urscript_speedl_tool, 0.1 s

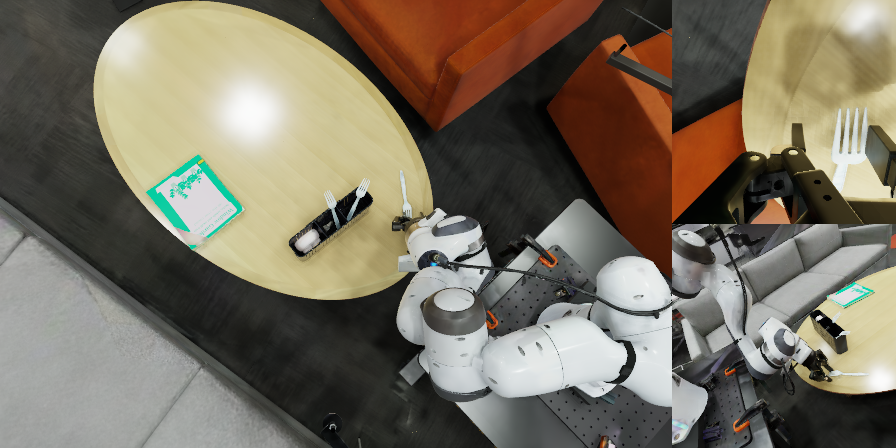R 219 1516 370, -1 85 52, -100 0 -1, 46. Camera 1536, 0 97 22, 100 0 0

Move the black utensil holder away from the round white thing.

speedl(in_tool([-0.003, 0.001, -0.003, 0.00, 0.00, 0.00]), a=5)
rq_move(122)
